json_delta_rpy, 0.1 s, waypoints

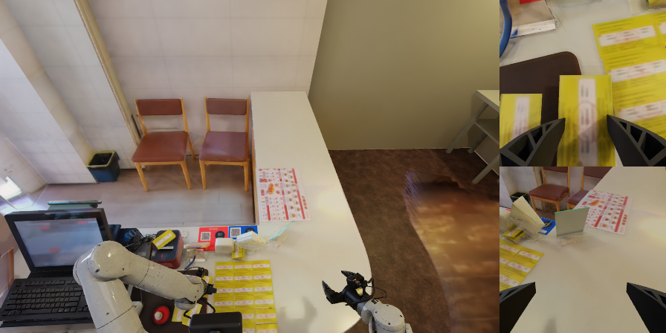R 264 -418 232, 77 30 -56, 37 -93 2, 89. L 314 112 49, 36 -7 -93, -19 -98 1, 51. Camera -72 -67 1217, 70 -3 -72, -3 -100 1

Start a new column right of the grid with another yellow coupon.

{"left": {"position": {"x": 2.1, "y": -8.6, "z": 7.4}, "rotation": {"roll": -0.1, "pitch": -0.5, "yaw": -0.1}, "grip": 0.52}}
